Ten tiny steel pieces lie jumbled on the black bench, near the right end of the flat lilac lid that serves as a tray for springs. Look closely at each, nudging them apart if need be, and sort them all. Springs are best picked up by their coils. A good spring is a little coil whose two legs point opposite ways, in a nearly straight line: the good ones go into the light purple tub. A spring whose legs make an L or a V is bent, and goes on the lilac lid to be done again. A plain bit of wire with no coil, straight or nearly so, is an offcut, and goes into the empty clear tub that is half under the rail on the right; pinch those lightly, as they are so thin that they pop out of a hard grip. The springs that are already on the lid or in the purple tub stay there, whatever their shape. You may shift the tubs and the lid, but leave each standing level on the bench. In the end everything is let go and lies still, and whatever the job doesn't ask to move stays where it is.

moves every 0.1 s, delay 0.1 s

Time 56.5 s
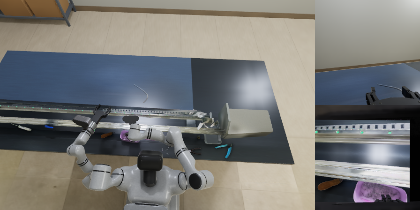C562 R454811355482595526598516507005e521738326 L414763388528528592596498472066e410780281

R497501498
hold
hold
hold
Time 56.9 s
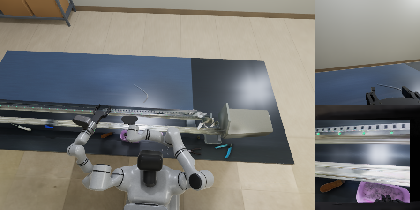C562 R453811355482595527598517506005e519739325 L414763388528528592596498472066e410780281

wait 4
R497514504
R493527507
R492532506
R490531505e487501491
R493521503e490496495
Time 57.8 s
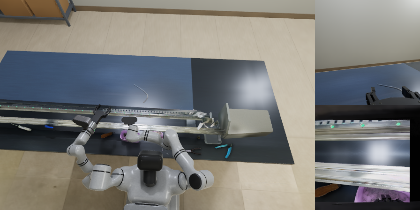C562 R451821358483595527598517505005e517741323 L414763388528528592596498472066e410780281

R495510502
R497504501
R498503500
R498501499500499500514
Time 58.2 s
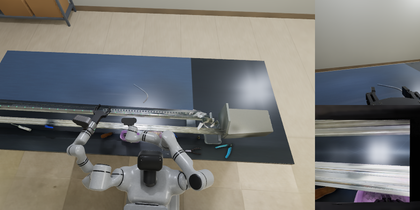C562 R449826359482595527598517505005e515741322 L414763388528528592596498472066e410780281

R499499499500500500505
R503483495e507484510
R508469492e514476516
R511460496
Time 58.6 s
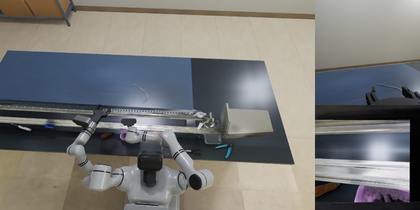C562 R450823357482595526598517505010e516738323 L414763388528528592596498472066e410780281

R512460498
R507476499
R503491502
R501498501
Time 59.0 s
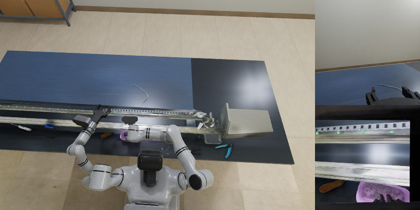C562 R453811355482595527598517505010e520732328 L414763388528528592596498472066e410780281

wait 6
R503500500499501500500e503500501
R513502499497506501500e511502505
R528505497494512502500e524506510
R543508495491518502500e536509513
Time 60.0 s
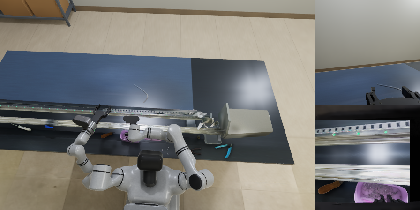C562 R456811355482595525598518499010e524732329 L414763388528528592596498472066e410780281

R555510493489522501500e545511512
R566513488489525500500e552513509
R574515482489527499500e558515505
R578517476489526497500e559516499
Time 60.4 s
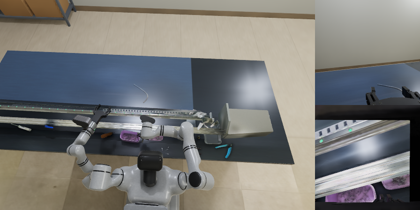C562 R478815350487598515592517465010e541736333 L414763388528528592596498472066e410780281

R577517472489525496500e557515494
R571515468490522495500e552513490
R562512468492519495500e544510488
R547509473494515496500e533508488
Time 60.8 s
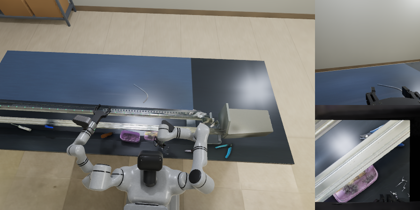C562 R508821338496600504575505434010e562742331 L414763388528528592596498472066e410780281

R529505482497509497500e520505492
R512502492499503499500e508502496
R503501498
hold
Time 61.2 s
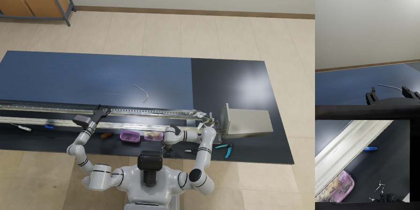C562 R518823332500600500568500426010e570743329 L414763388528528592596498472066e410780281

hold
hold
R500509501
R501518502
R501517500
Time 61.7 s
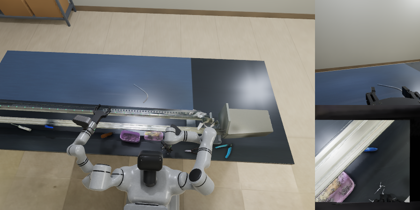C562 R518825333500600501568500426010e571744328 L414763388528528592596498472066e410780281

R499512498
R499508499
R499507499
R499505499
